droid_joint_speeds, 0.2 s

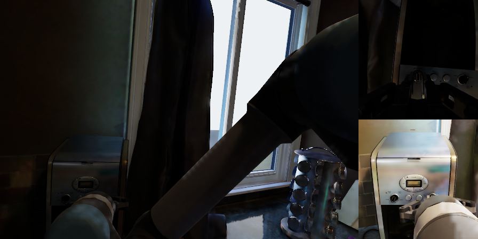R joints -126 -44 96 -195 -153 -150, 510 -479 247, -24 -93 -27, 97 -22 -8, 13. Camera 593 74 510, -44 -89 -9, -90 44 9

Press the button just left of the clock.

[0.00, -0.01, 0.00, 0.01, 0.00, 0.00, 0.76]
